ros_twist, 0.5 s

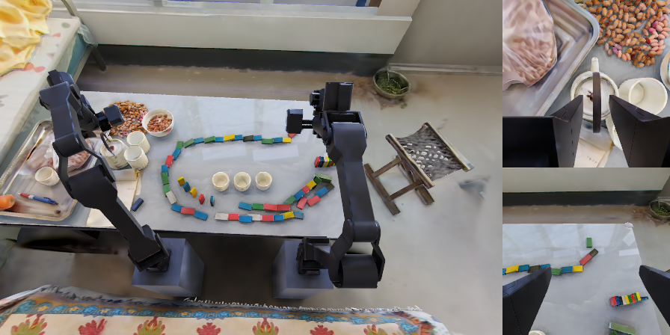R 349 -227 272, 76 0 -65, 0 -100 0, 86. L 367 454 149, 28 16 -95, 51 -86 1, 26. Camera -149 -39 845, 50 -1 -87, 2 -100 2

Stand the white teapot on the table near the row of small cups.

right_twist: {linear: {x: 0.000, y: 0.000, z: 0.000}, angular: {x: 0.00, y: 0.00, z: 0.00}}
right_gripper: {position: 0.086}
left_twist: {linear: {x: -0.002, y: -0.001, z: -0.031}, angular: {x: 0.00, y: 0.00, z: 0.00}}
left_gripper: {position: 0.000}
